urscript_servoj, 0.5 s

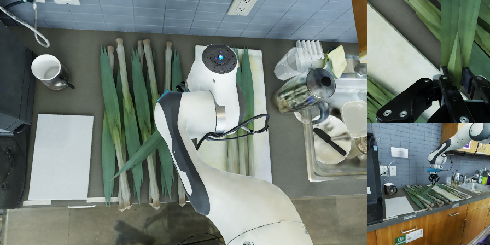R joints 1 27 -3 -97 2 122 51, 657 -22 218, -4 -1 -100, 81 58 -4, 23. Camera 489 141 998, 15 -16 -97, -16 -98 14
servoj([0.0134, 0.4795, -0.0531, -1.7007, 0.0287, 2.1288, 0.8947])
rq_move(188)

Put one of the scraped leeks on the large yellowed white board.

servoj([0.0616, 0.4026, -0.1298, -1.8256, 0.0736, 2.2176, 1.3219])
rq_move(255)
